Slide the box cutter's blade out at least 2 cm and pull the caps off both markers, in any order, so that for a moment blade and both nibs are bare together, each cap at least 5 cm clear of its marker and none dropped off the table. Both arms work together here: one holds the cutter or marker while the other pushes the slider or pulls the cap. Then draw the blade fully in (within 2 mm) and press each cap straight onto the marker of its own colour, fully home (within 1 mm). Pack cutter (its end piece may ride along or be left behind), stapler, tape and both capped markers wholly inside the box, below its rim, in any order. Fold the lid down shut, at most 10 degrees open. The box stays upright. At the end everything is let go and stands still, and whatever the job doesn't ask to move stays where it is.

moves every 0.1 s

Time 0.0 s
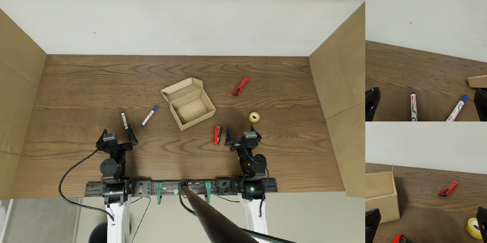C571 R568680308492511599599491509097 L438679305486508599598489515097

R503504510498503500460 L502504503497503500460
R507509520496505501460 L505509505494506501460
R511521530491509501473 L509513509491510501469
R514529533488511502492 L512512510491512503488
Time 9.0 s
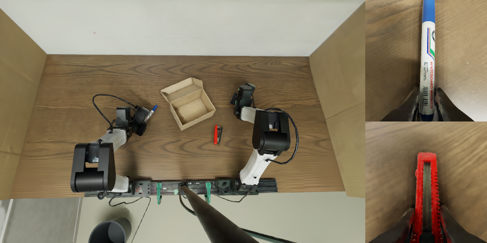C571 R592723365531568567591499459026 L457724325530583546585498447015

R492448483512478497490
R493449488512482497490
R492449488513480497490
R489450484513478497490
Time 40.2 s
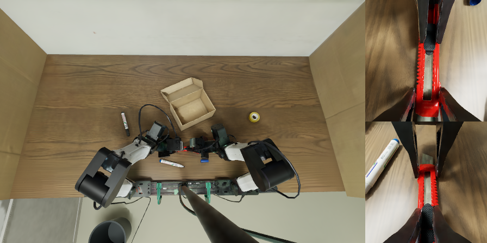C571 R513721290415552499499501600012 L500724289563578499502497400023

R495500500500499500490 L503497501501501497490
R496501501500500499490 L501499501501500499490
R497502501 L499500501
R497502501 L498501501501500500490
R498502501500500498490 L497502502
R498502501 L497502502
R498502501 L497502502
R498502501 L498502501
R498502501 L498502501
R498502501 L498502501
R498502501 L498502501
R498502501 L498502501
R498502501 L497502501
R498502501 L497502502
R498502501 L497502502
R498502501 L498502501
R498502501 L498502501
R498502501 L498502501
R499502500 L501499500
R499501498 L504497498500501498490
R496499498500499500490 L505496499500501497490
R494497498 L506495498500502496490
R493497498500498501490 L507495498500502496490
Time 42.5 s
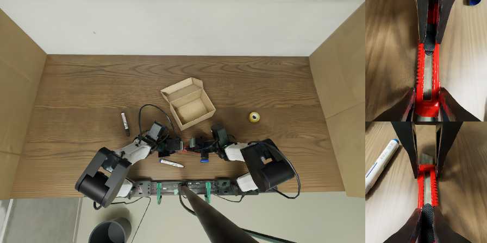C571 R513721290415552499499501600012 L500724289563578499502498400023

R493497498 L506495498500502496490
R493497498 L506495498500502496490
R495499498500499500490 L504497499500501497490
R496500499 L502499499500500499490
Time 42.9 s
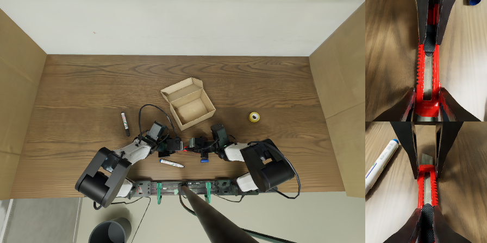C571 R513721290415552499499501600012 L500724289563578499502498400023

R497501499500500499490 L501500499
R498501499 L499501500500499500490
R498501500 L498502500
R498501500 L498502500
R498501500 L499502500
R498501500 L499502500
R498501500 L498502500
R498501499 L498501500
R498501499 L499501500
R498501499 L499501500
R498501499 L499502500
R498501499 L499502500
R498501500 L498502500
R498501500 L498502500
R498501500 L499502500
R498501499 L499502500
R499501499 L501499499500500499490
L504497498500501498490
R496499498500498500490 L505496498500501497490
R493497498 L507495498500501496490
R493497498500498501490 L507495498500502496490
R493497498 L507495498500502496490
